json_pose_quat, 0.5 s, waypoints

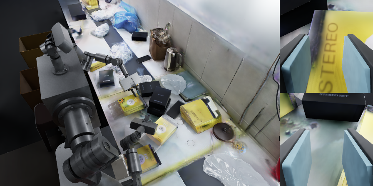R 386 -84 106, 57 57 -59, 71 -70 0, 24. L 422 174 91, 17 -75 -64, -99 -15 -7, 25. Camera 57 -671 1106, 28 61 -74, 91 -42 -1
{"right": {"position": [0.386, -0.084, 0.106], "rotation": [0.174, -0.823, -0.343, -0.419], "gripper": 0.024}, "left": {"position": [0.422, 0.174, 0.091], "rotation": [0.251, 0.677, -0.600, 0.345], "gripper": 0.025}}

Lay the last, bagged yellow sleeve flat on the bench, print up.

{"right": {"position": [0.378, 0.016, 0.067], "rotation": [0.241, -0.755, -0.469, -0.389], "gripper": 0.025}, "left": {"position": [0.387, 0.264, 0.065], "rotation": [0.304, 0.633, -0.649, 0.293], "gripper": 0.024}}
